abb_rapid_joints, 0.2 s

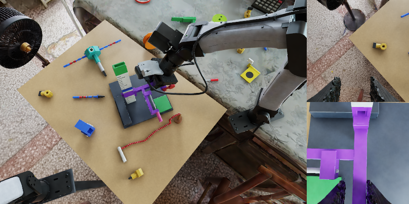R joints 46 100 65 -32 -26 -42, 217 -66 88, -6 56 -83, 100 7 -2, 25. L joints 3 76 92 -76 2 17, 298 414 293, 50 0 -87, -22 -97 -12, 34. Camera -83 15 709, 36 -10 -93, -32 -95 -2
T_ROB_R: MoveAbsJ [46.3,99.6,65.4,-32.2,-25.6,-42.4], vmax, fine, tool0;
T_ROB_R: g_MoveTo 25.0;
T_ROB_L: MoveAbsJ [3.3,76.2,92.3,-75.9,1.9,16.9], vmax, fine, tool0;
T_ROB_L: g_MoveTo 33.9;

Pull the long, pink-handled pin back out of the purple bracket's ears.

T_ROB_R: MoveAbsJ [44.9,95.5,66.5,-37.0,-25.6,-43.8], vmax, fine, tool0;
T_ROB_R: g_MoveTo 24.8;
T_ROB_L: MoveAbsJ [-3.4,74.6,86.7,-65.1,-3.6,23.9], vmax, fine, tool0;
T_ROB_L: g_MoveTo 32.7;
